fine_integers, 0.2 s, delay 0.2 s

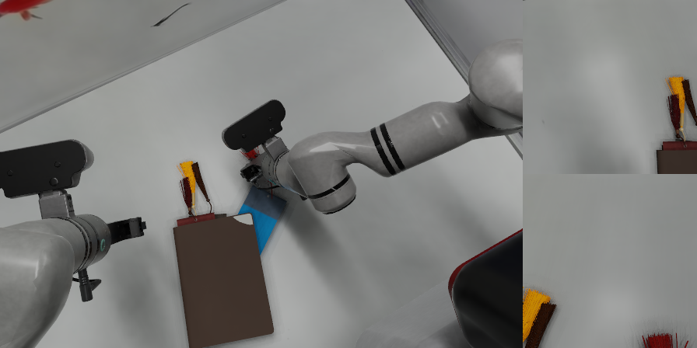R 398 56 18, 44 6 -90, 13 -99 0, 9. L 352 300 191, 23 -8 -97, -31 -95 0, 21. Camera 169 172 806, 24 -13 -96, -48 -88 0
39751,5637,1784,-30238,-1915,-7113,895,35160,30027,19056,30392,-4853,3762,2135

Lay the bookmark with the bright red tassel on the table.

38850,-393,2465,-30791,1181,-7319,0,35180,30042,19027,30395,-4834,3761,2188
